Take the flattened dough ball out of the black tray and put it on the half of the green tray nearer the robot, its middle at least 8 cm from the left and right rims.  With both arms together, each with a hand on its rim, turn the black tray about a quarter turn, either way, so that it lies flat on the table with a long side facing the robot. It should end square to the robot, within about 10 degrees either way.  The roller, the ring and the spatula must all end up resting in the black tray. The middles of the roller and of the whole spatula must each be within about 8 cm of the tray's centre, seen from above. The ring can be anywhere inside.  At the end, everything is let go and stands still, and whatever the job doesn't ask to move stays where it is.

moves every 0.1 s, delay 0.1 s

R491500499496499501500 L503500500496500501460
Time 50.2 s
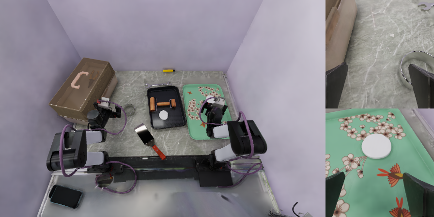C559 R583697377528520594596494473091 L422688367516517597599498484091

R482500498493498502500 L505499500492500502460
R459497496484496504500 L511497500481500505465
R441489497479496507500 L517491503474501508491
R428487495471497508500 L519497502467501510494
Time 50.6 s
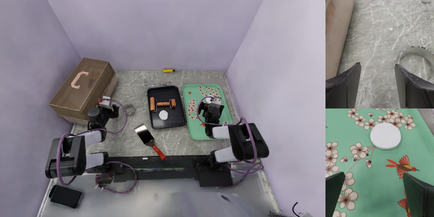C559 R575698375522530593598493479091 L424687367516525595599497484047

R426498486463498508500 L516516494460499511500
R430512476456499506500 L508540486465498509500
R433521469453500504500 L502549483474498507500
R434521466452499503500 L497538484485498505500
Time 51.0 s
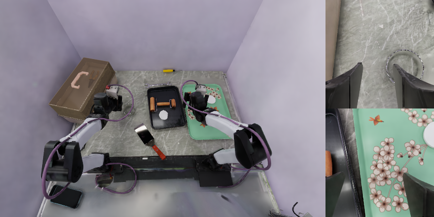C559 R546691377508554584600499491091 L430685370515550585598499483044

R431516465454498504500 L497519491493499503500
R428508466455497505500 L500506496498500502500
R426504465456496506500 L501501499
R430505465457496506500 L502501499
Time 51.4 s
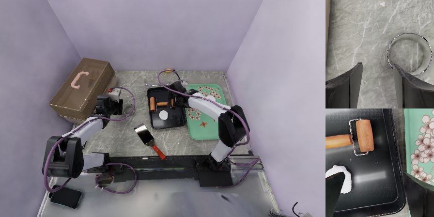C559 R521694373500583556600501497091 L429692367512559580599500485044

R434508464457495505500 L502501499
R460516466468497502500 L502501499
R482521470478499500500 L503501499
R501515472486501498500 L502501499
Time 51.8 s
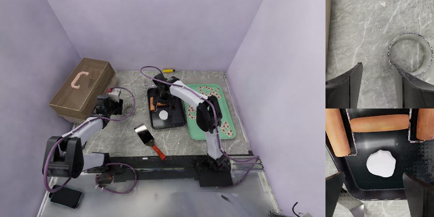C559 R499698368492596526600508502091 L429692367512559580599501485044

R504505482492501499500 L503501499
R503501489495501499500 L503501499
R504501490496501498500 L502501499
R504501491497501498500 L502501499
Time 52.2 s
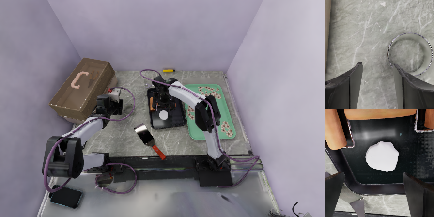C559 R499699364492598520600508501091 L429692367511559580599501485044

R505501491497501498500 L502501499
R505501492497501498500 L502501499
R504501492497501498500 L502501499
R504500493498501498500 L502501499
R504500493498501498500 L502501499
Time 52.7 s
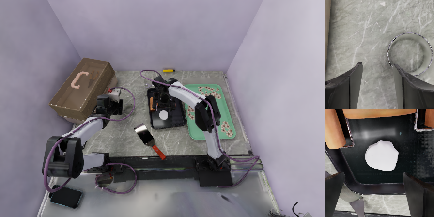C559 R499700364492598519600508501091 L429692367512559580599501485044

R504500493498501498500
R504500493498501498500
R504500493498501498500
R504500493498500498500
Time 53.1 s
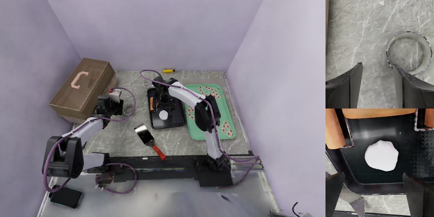C559 R499700364492598519600508500091 L429693366512559580599501484044

R503499494
R502498496
R501497497
R500497498
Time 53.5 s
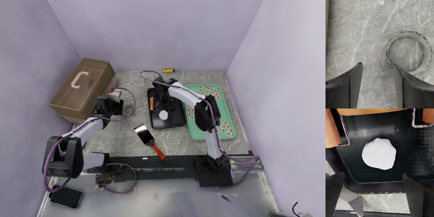C559 R500701362494598517600507500091 L429693366512559580599501484044

R500497498
R500497498
R500497498
R500497498
R500497499
R500497498
R500497498
R500502498499499498500 L506507504496501500500
R499507498498497497500 L513515508492502501500
R499517498495495495500 L514528515486504501500
R498528499493492493500 L512532522484504501500
R497528500493492493500 L505525523489502500500
R497522500494492494500 L504519518494501500500
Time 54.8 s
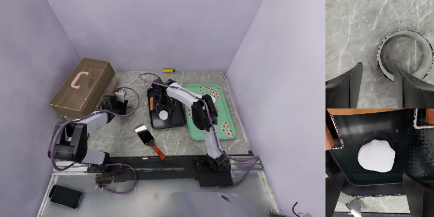C559 R501706361498599512600502501091 L433703370513570570598501481044

R497512500497493497500 L504512514
R496506502499494499500 L504508516
R497505503500495500500 L504503515
R497508503500496500500 L504497514503501498500
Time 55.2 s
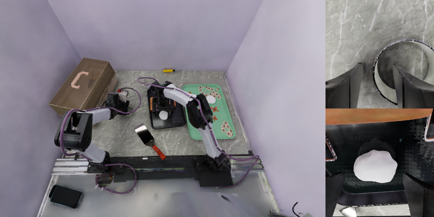C559 R501711361501600508600498505091 L433709372513574566598500480044

R497511503501497500500 L503496510
R497513503500497500500 L503496509
R497511502500497500460 L503496508502501499460
R498510501500497500460 L503496508501501499460
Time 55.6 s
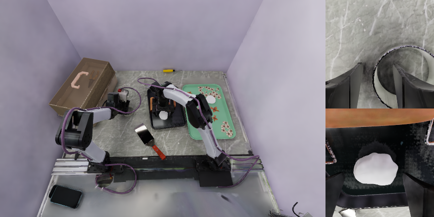C559 R501713361501600508600498506085 L433709373513573567598500480037

R499509500500497500460 L503496508501501499470
R499507500500497500476 L502498506500500499494
R499507500500497500477 L502498506500500499494
R499507500500497500477 L502498506500500499494
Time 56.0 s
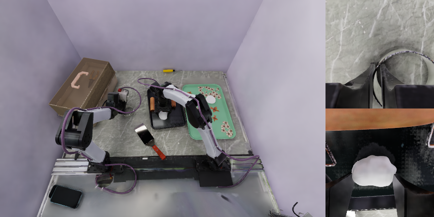C559 R501713361501600508600498506059 L434709373514573567598500480007

R499499500 L502489506
R499490500 L502481506
R499469500 L501460505
R499448501 L501441504
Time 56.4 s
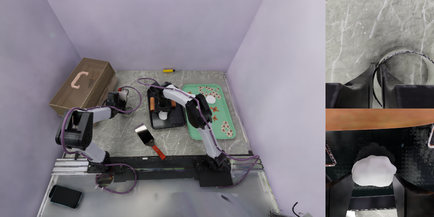C559 R501713361501600508600498506059 L434708374514574566598500480007

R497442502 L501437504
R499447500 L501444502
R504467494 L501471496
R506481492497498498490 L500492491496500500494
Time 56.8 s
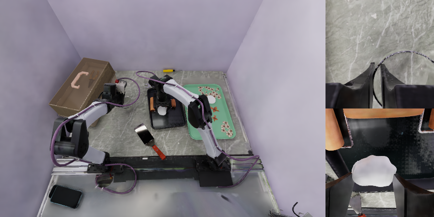C559 R499700363499599510600500506059 L434691377514570570598501480004

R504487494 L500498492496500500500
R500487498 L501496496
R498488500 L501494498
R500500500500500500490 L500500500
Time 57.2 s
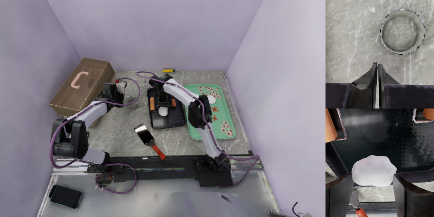C559 R500699361502600507600498506059 L434691375514573567598500480000

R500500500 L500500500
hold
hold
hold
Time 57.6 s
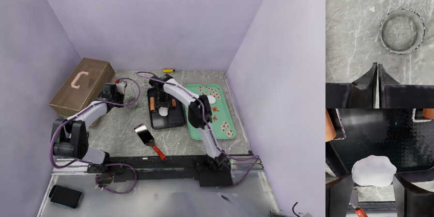C559 R501699361502600506600497506059 L434691375514573567598500479000

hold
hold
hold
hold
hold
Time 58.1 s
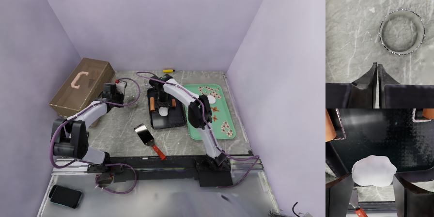C559 R501699361502600506600497506059 L434692375514573567598500479000

hold
R499498501
R499499501 L500499500500500500540
R499499501 L500499500500500500540
R499499501 L500498500500500500536
L500498500500500500506
